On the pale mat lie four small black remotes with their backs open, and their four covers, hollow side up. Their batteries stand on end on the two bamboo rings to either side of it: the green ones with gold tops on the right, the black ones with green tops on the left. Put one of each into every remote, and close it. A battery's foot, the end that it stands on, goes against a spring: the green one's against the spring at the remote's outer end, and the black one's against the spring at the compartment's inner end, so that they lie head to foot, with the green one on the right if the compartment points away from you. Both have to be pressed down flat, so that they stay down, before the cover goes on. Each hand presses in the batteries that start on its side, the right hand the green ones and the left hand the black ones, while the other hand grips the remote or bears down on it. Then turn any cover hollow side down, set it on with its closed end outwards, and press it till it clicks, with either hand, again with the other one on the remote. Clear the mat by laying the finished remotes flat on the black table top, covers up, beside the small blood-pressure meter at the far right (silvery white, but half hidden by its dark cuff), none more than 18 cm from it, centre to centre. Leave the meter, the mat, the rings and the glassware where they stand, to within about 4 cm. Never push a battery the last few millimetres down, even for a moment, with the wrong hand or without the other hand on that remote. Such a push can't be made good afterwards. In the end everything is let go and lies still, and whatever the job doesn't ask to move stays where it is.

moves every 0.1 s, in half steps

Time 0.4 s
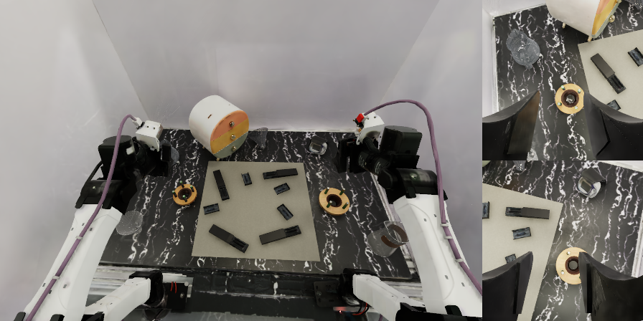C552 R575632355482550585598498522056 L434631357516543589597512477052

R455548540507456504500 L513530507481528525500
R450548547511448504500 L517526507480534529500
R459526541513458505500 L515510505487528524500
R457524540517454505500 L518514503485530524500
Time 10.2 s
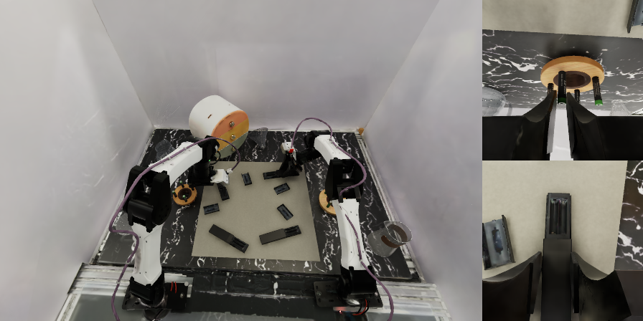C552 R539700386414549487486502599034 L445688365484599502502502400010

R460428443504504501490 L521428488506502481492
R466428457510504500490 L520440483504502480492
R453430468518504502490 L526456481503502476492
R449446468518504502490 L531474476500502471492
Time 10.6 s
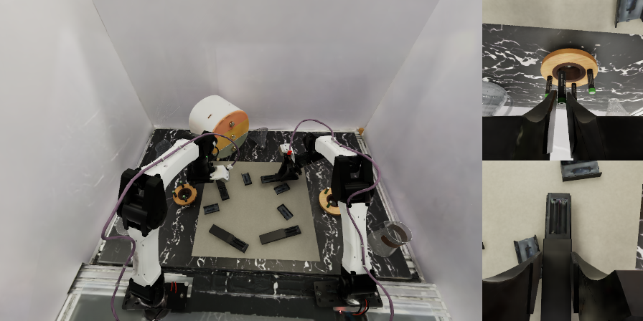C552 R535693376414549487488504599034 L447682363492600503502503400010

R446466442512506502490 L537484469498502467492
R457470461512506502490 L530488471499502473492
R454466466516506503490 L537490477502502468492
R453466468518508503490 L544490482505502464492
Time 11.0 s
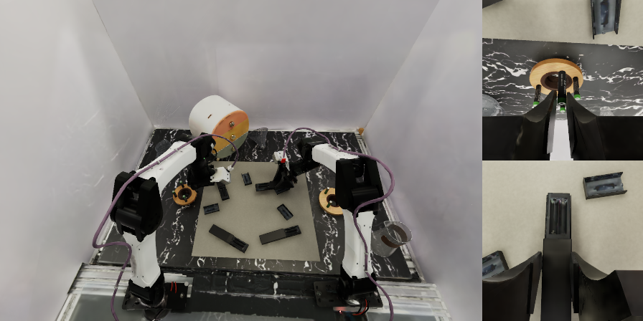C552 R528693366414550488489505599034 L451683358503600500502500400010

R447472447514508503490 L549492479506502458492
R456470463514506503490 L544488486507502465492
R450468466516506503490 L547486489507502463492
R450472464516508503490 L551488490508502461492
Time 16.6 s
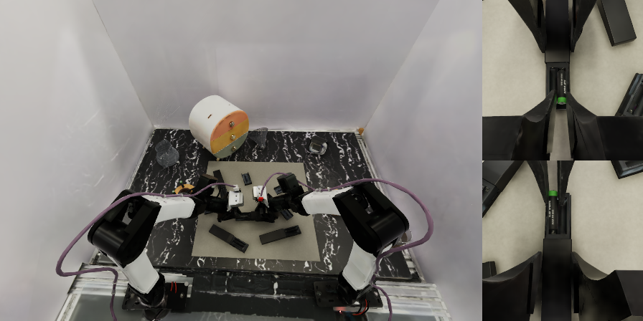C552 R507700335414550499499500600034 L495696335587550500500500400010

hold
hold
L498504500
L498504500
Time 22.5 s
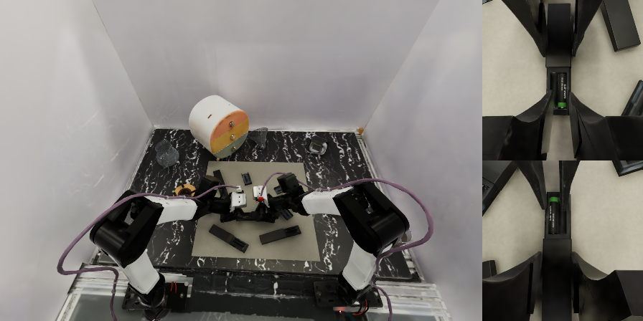C552 R508700335414551499499501600034 L498697335586550503502502400016

L501474504
L501478504
L503476507505500495500
L504474509505500495500
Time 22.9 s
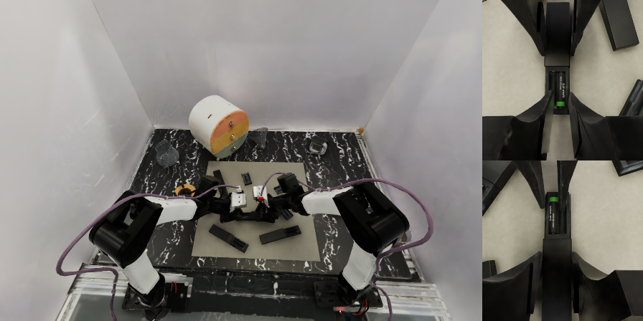C552 R508700335414551499499501600034 L497697335586551503502502400016

L504476509507502495500
L504474509507502495500
L504476509507502495500
L505476507505500495500
L503482507
L503488505
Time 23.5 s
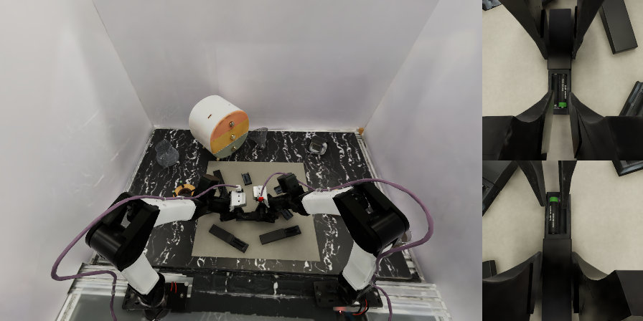C552 R508700335414551499499501600034 L498694335587550504502504400016

L501494504
L502498502
hold
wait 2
L502500500500502500491
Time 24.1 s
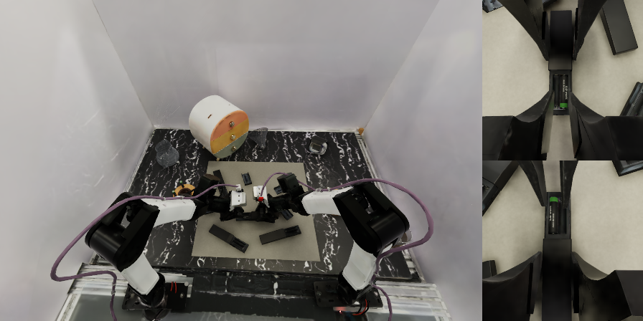C552 R508700335414551499499501600034 L498694336587549504502504400016

L502500500500502500491
L500508498498502502494
L497522493493500503500
L494536489489500506500
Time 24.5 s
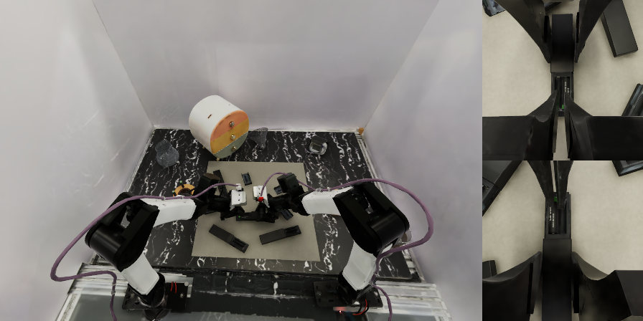C552 R508700335414551499499501600034 L498693336587549504502505400004

L493546486486500507500
L491552486486500509500
L491550486486500509500
L492538488489500506500
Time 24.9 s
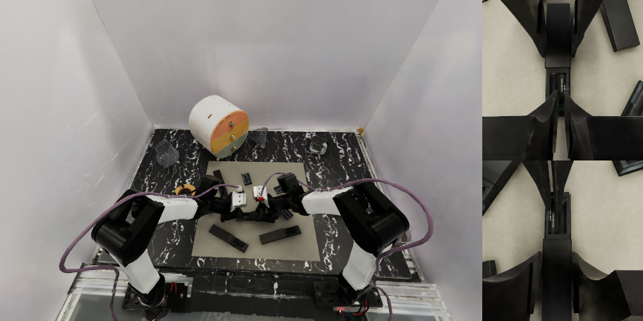C552 R508700335414551499499501600034 L498697335586551502502500400004

L494530491491500506500
L494526491493500505500
L494526491493500505500
L494526491493500505500
L494526491493500505500
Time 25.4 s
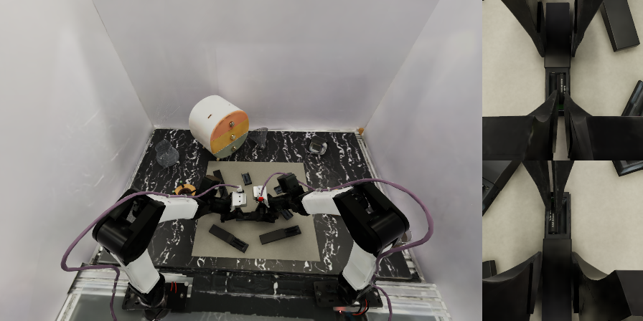C552 R508700335414551499499501600034 L498697335586550501501500400004

L495510495497500504500
L496494499504498503500
L497476505508498500500
L496458511513496496500
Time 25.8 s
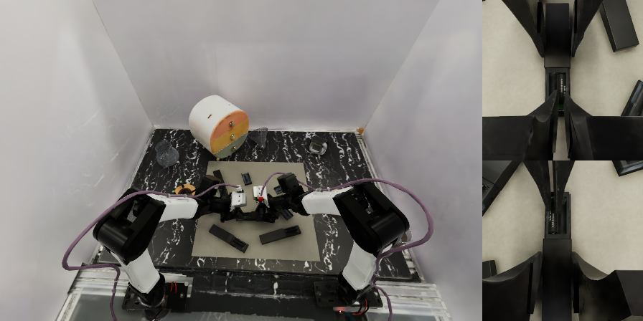C552 R508700335414551499499501600034 L498697335587549500501499400004

L486454511512496492500
L477452512512498490500
L478464506508498491500
L476476499504500491500
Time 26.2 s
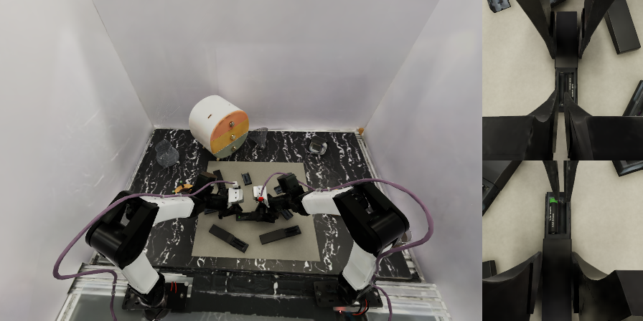C552 R508700335414551499499501600034 L496693338588547504503503400004

L477486491502504492500
L476486487500504492500
L476484489502504490500
L482486486502504492500
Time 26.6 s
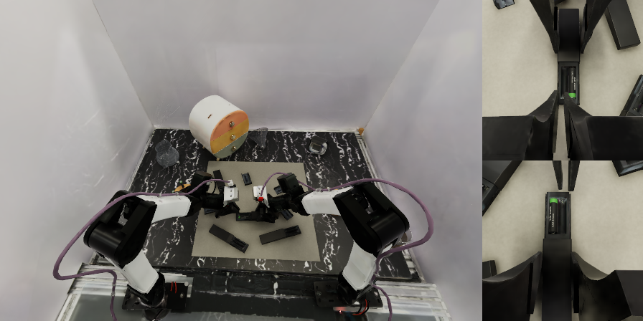C552 R508700335414551499499501600034 L493692339590544504503501400004

L485492483499504494500
L487496483499504496500
L489496484
L489498486
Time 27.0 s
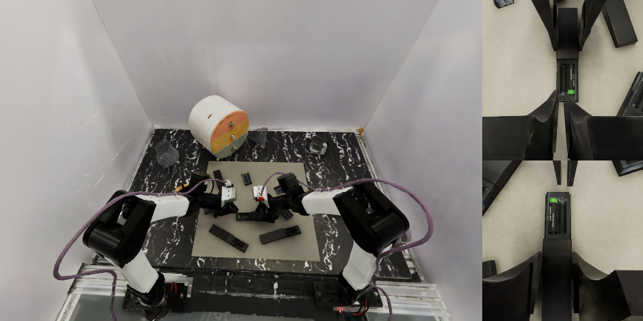C552 R508700335414551499499501600034 L492692338590543503503501400004

L493498484
L493498484
L493498486
L493498486
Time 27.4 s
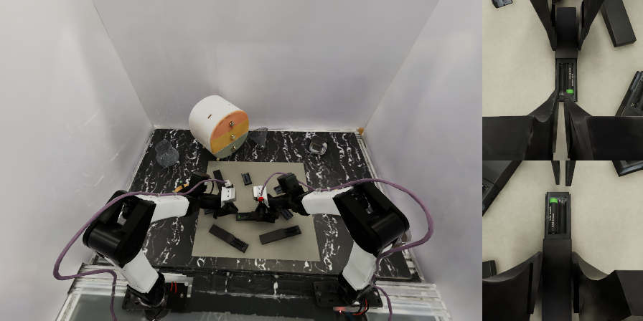C552 R508700335414551499499501600034 L492693338590543502502500400004

L494496489
L495492493
L498490498
L500492500
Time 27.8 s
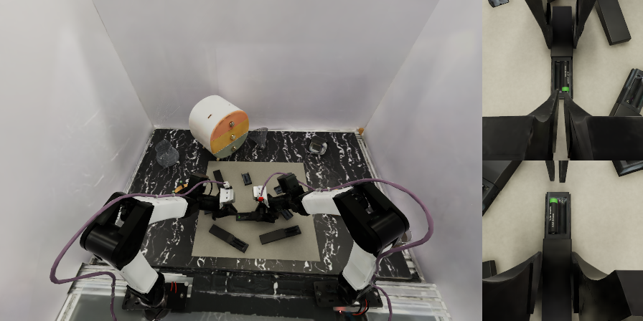C552 R508700335414551499499501600034 L491692336591542502502501400004

hold
hold
hold
R500484500500500500527
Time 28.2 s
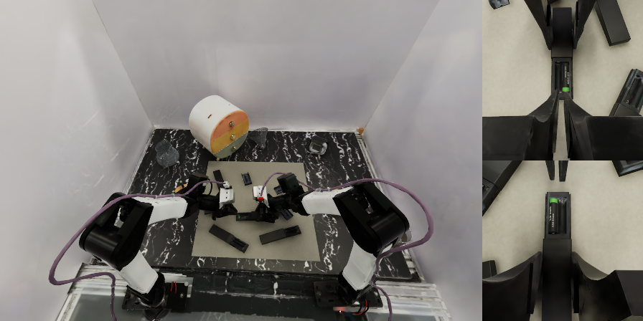C552 R508700335414551499499501600035 L491692336591542502502501400004

R500468500500500500527
R500468500500500500524 L500502500500500500540
R498466502 L502502500500500500540
R495466507505500503500 L502502500500500500540
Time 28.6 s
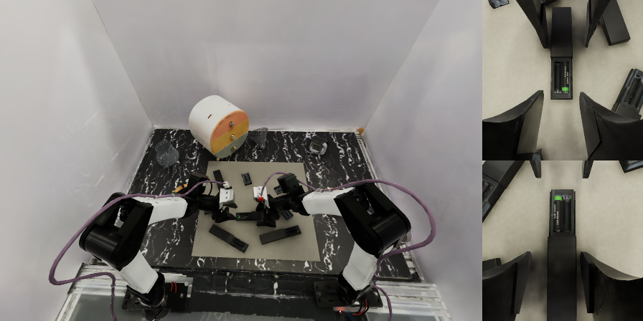C552 R508700334415552497499503600060 L491692336591542502502501400042

R494468511505500503500 L504504501500500498515
R496470511505500503500 L506504499500502498510
R496470511507500504500 L508504500
R493470513507500504500 L508506502
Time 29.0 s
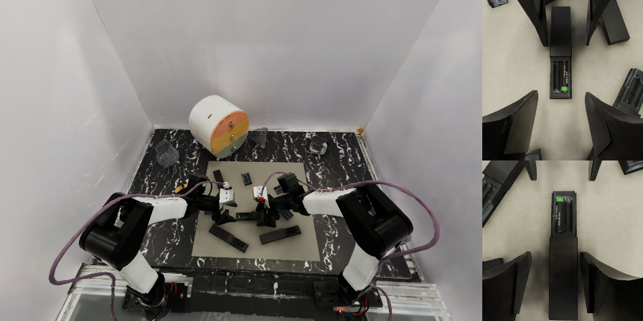C552 R508699334415552497499503600060 L491692336591542502501501400056

R493476513505500503500 L510506502
R500480512 L509512504501500496500
R507486505500502500500 L508518502
R522478502499502496500 L510526500
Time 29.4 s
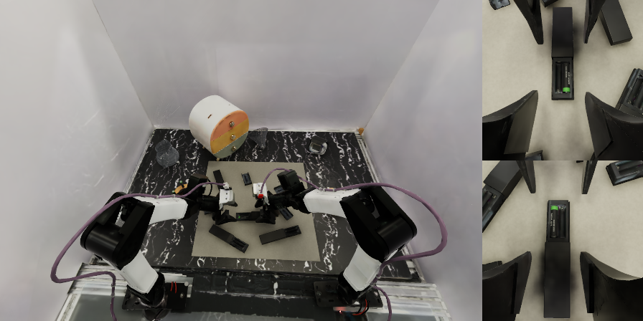C552 R507695335414551499499501600060 L491693336591541502502502400056

R531468500500500492500 L510530500
R550464504502500482500 L512530502
R570466506501500474500 L514532503
R592484500498502459500 L514530501
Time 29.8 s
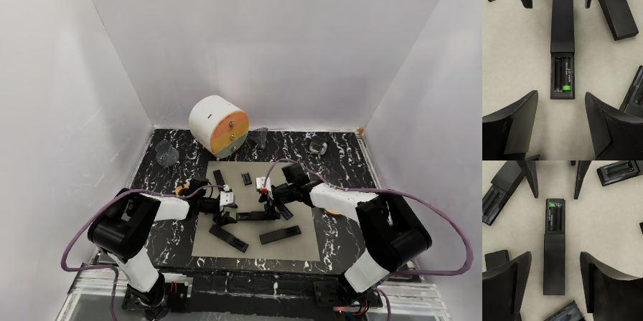C552 R513687337416555500499498600060 L492697337591541502502502400056

R607502495496502448500 L514526501
R590518489493502454500 L513518498
R595524486492500449494 L512514500
R603522486492500445494 L510512500
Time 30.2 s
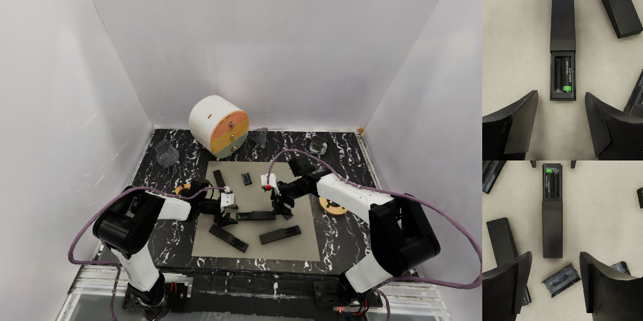C552 R524685338429570500500499600057 L492699337591540503502502400056

R587516491495500454500 L511512498
R595512494497500453500 L509512498
R604512492496500448500 L509510496
R589508493497500455500 L509510496
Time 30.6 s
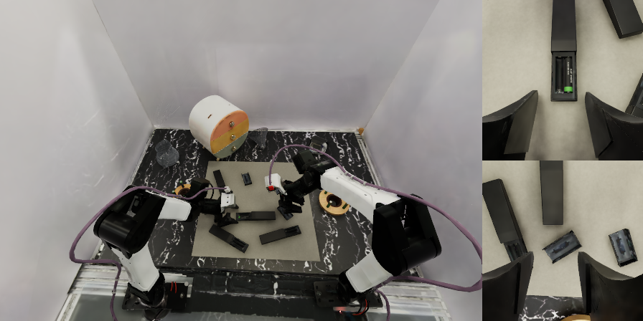C552 R535684338444583501500499600054 L492699337592540503502503400056

R596504497497500453500 L509510496
R603504496496500448500 L507510497
R589506495496500456500 L502506500
R596504497495500452500
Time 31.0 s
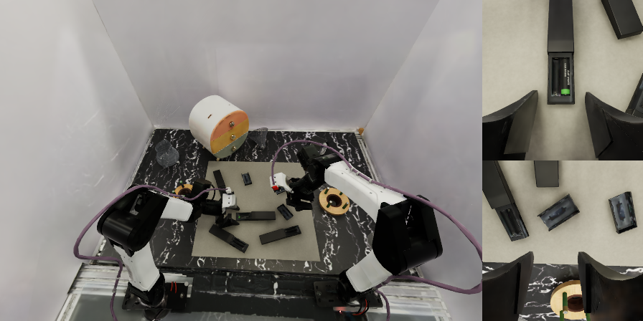C552 R545682339460591502500498600054 L493700336592540501501501400056

R603506494494498448500
R591506494495498454500
R599504495494500450500
R607506495492500445500
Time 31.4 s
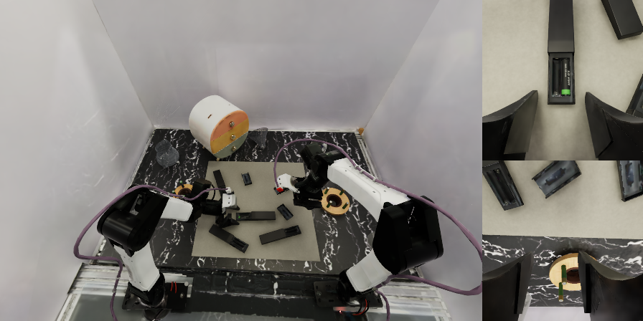C552 R555681340475597503500497600054 L493700336592540502501501400056

R593506496493500454500
R600506497492500449500
R605506496490500445500
R587508495490500455500
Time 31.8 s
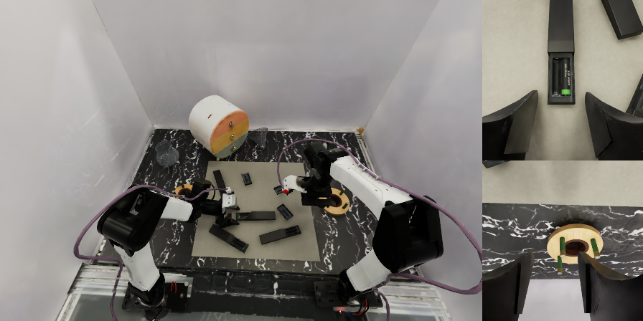C552 R567679341496600504500496600054 L493700336592540502501501400056

R582512496490500457500
R578516495492498460500
R568528497491498466500
R558540495489498471500
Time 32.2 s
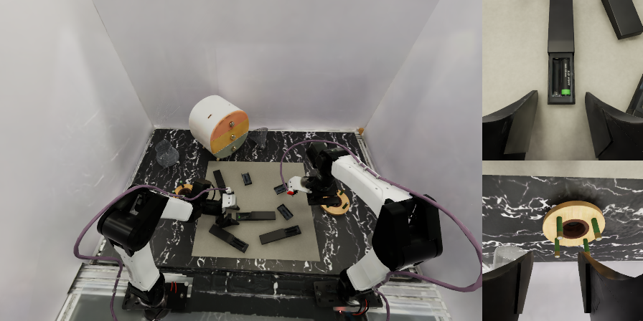C552 R575679342509600505500495600054 L493700336592540502501501400056

R542554494488498477500
R532560492489498482500
R526552491489498486500
R524548493490500488500
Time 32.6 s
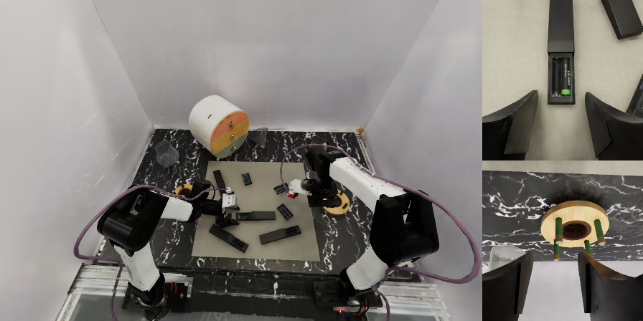C552 R577683342512599504500496600054 L493700336592540502501501400056

R522544494492500488500
R522546492490500488500
R522548490490500488500
R522548490490500490500
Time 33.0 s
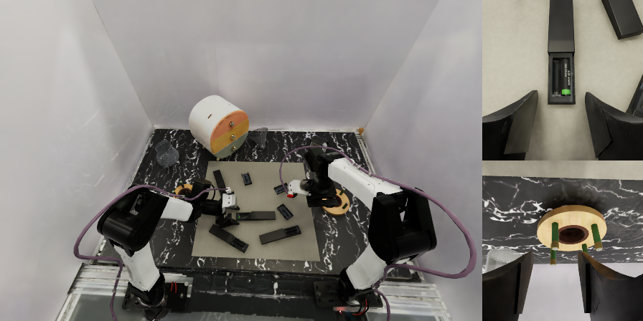C552 R576685343513599504500496600054 L493700336592540502501501400056

R523542488490500490500
R523538488488500489500
R521536486488500489500
R521534486488500489500
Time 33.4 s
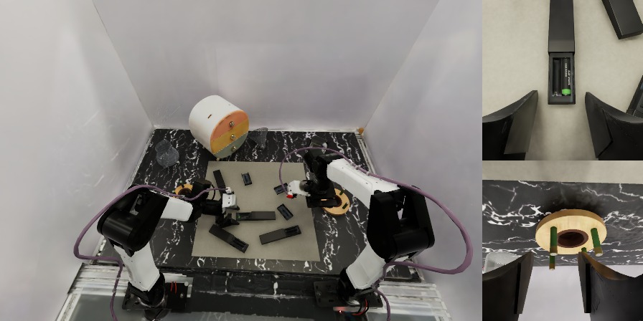C552 R576687344513599504500496600054 L493700336592540502501501400056

R521530486490500490500
R522528484490500490500
R522528484490500490500
R522528482490500490500
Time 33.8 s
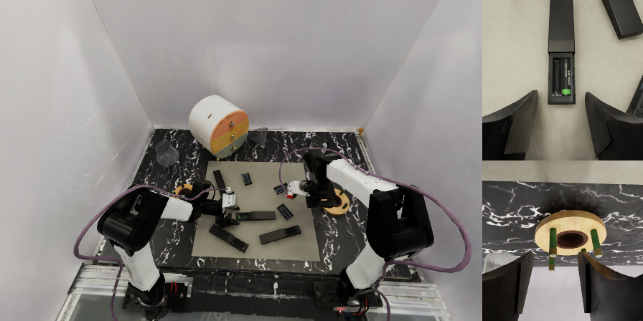C552 R577688344513599504500496600054 L493700336592540502501501400056

R522526484490498490500
R516516489493498493500
R509504498
hold
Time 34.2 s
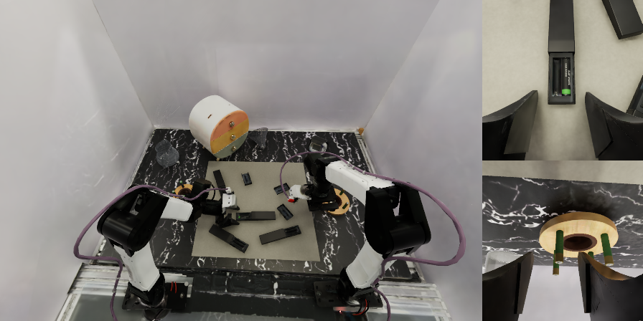C552 R579691342517599500499500600054 L493700336592540502501501400056

hold
hold
hold
hold
R498500502
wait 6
R498498502502500500460 L502500500500500500462
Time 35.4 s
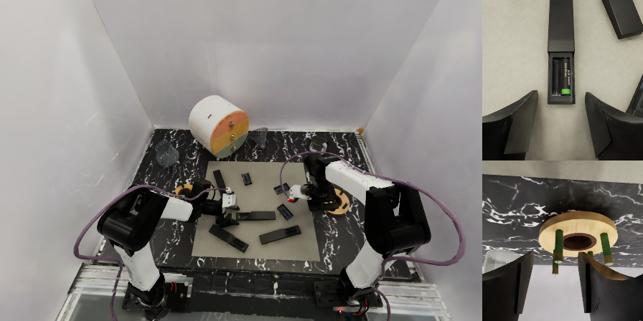C552 R579691342517598500499500600049 L493701336592540502501501400051

R498498502502500500460 L502500500500500500462
R498498502502500500460 L500500500500500500473
R498500502502500500484 L500500500500500500486
R498498502502500500491 L500500500500500500486
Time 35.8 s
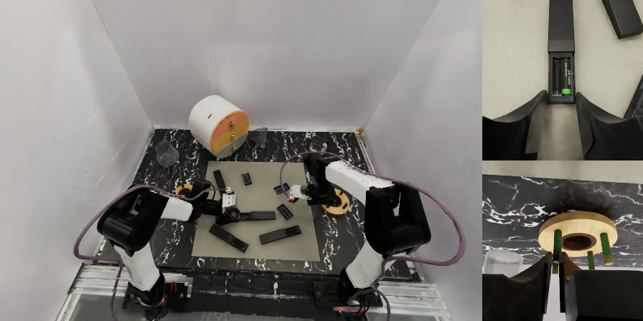C552 R579691342517598500499500600009 L493701336592540502501501400034

R498500502500500500492 L500498500500500500486
R500500500500502500492 L500500500
R499484506504502501492
R498468512508502502492
R494452511507500504492
R490438510507500505492
R475432503506500513492
R460434494502498519492
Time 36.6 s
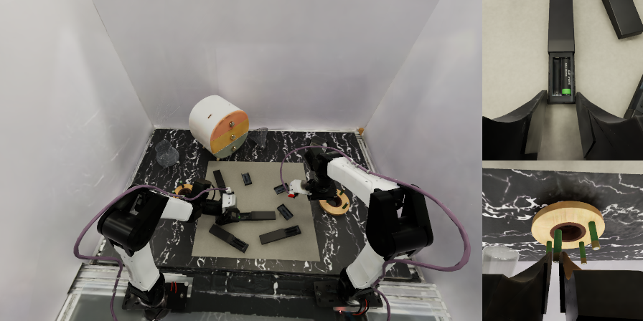C552 R579686345516599504499496600009 L493701336592540502501501400034

R436454485500498533492
R414470481498498542492
R399490476494500550492
R391498474493500554492
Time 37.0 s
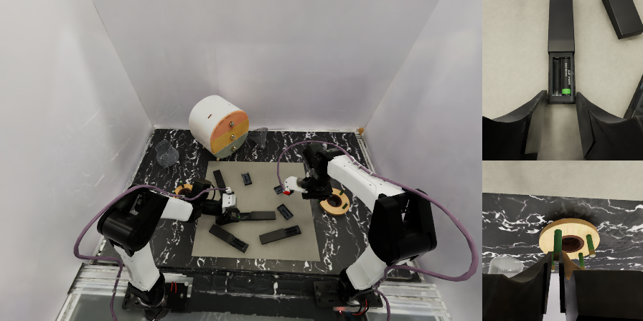C552 R570682344502600503497497600009 L493701336592540502501501400034

R412496481495502546492
R409496484497502548492
R403496487500504551492
R417498488499502545492
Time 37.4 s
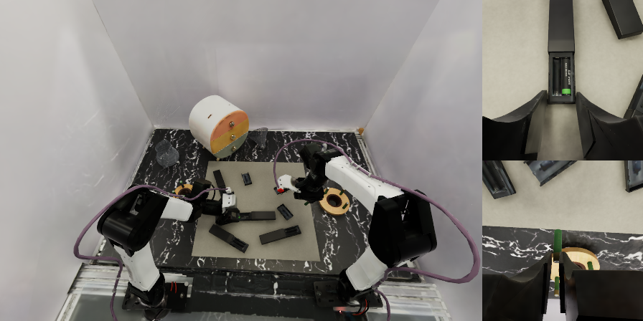C552 R557683341479598501498499600009 L493701336592540502501501400034

R407500486499502547492
R400498488500502551492
R414496491499502545492
R406494492500500549492
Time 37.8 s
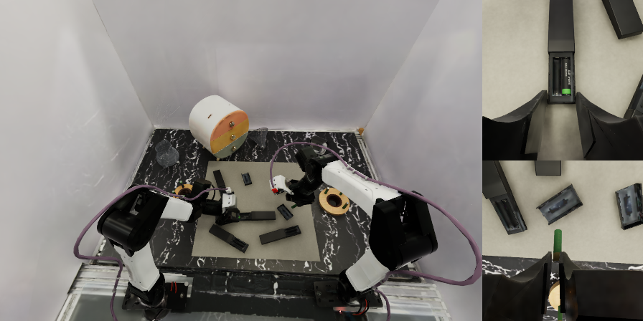C552 R547685339464593500498500600009 L493701336592540502501501400034

R399490494502502553492
R412492493501502547492
R404490491500500551492
R397486496501500555492
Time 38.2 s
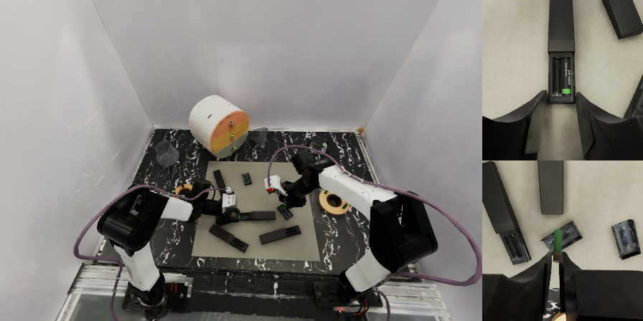C552 R535687338446584499499500600009 L493701336592540502501501400034

R411484497500500549492
R403484495500500551492
R396482498501500555492
R411484497500500549492
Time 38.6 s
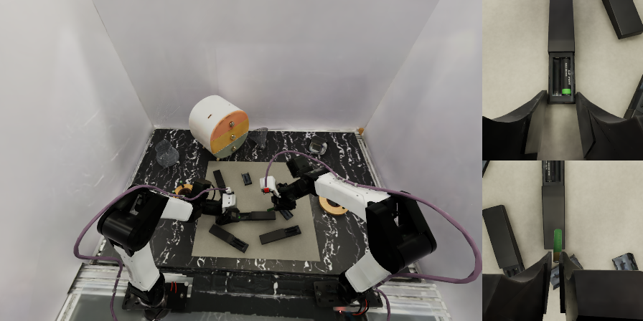C552 R525688337433575500500500600009 L493701336592540502501501400034

R409488496500498549492
R412488503501498545492
R422490503500498541492
R429498498498496532492
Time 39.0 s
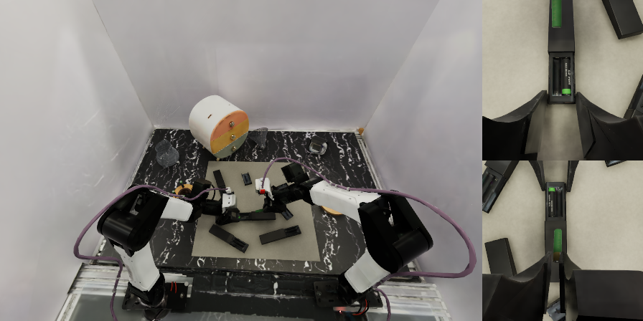C552 R514689337421561500500500600009 L493701336592540502501501400034

R439502500498498528492
R445502499500498522492
R456502497498498520492
R464500499499498516492
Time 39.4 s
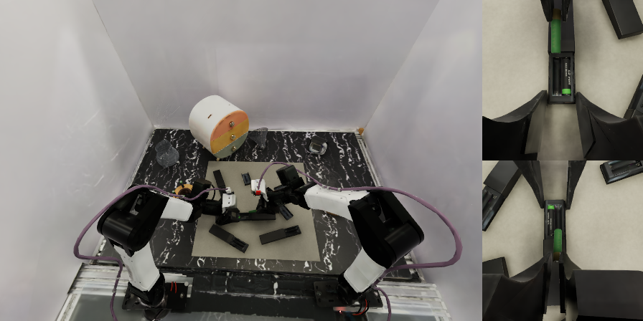C552 R508691337417556500501500600009 L493701336592540502501501400034

R470500498499496514492
R472504497498496510492
R473508493498496510492
R477504491498496508492
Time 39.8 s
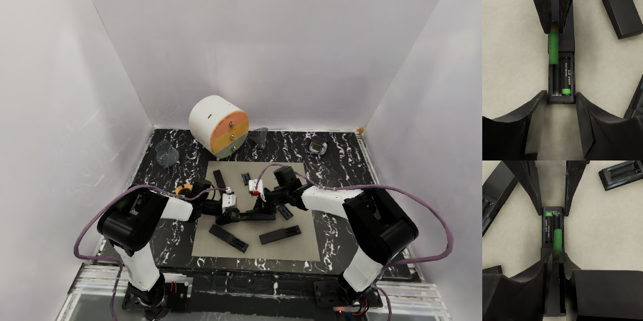C552 R505693337416554501501500600009 L493701336592540502501501400034

R479502494498496508492
R480504496498498508492
R484504497499498506492
R487502495499498506492
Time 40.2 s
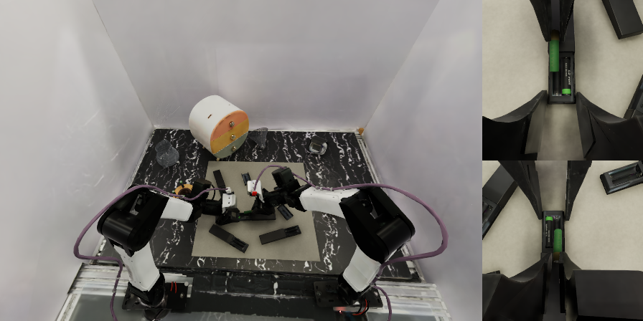C552 R504693337416554500500500600009 L493701336592540502501501400034

R489500496499498506492
R491498496499498506492
R493500496
R493500495
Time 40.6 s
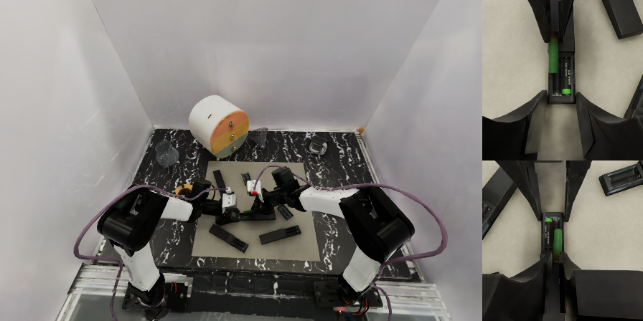C552 R503693337415553501501499600009 L493701336592540502501501400034

R493500495
R493500493
R495498495
R497498495
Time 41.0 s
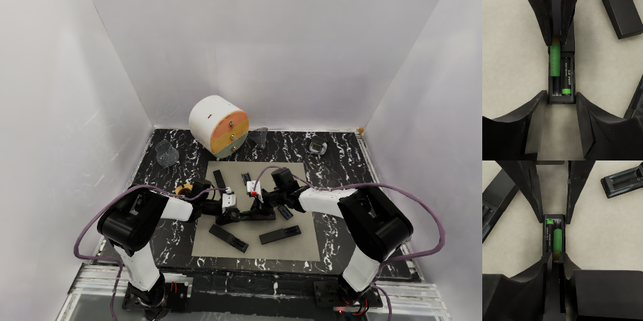C552 R503694337415552500500500600009 L493701336592540502501501400034

hold
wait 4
R500502500
R498506500500498498492
R494510499
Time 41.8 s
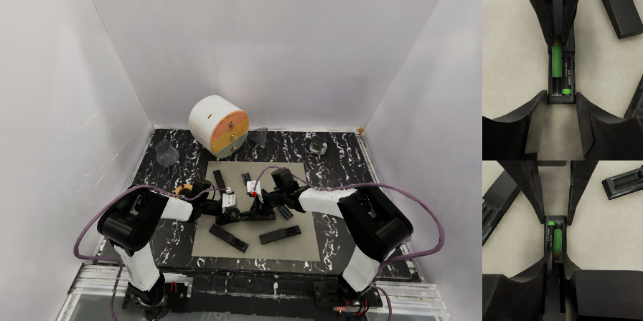C552 R502693336414551499499500600009 L493701336592540502501501400034

R492514500
R491510502
R491508506
R488508508
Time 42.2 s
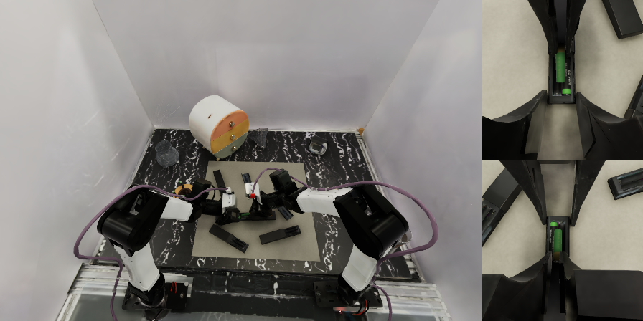C552 R501696336414552498498501600009 L493701336592540502501501400034

R488508508
R489508506
R493506505
R497504504
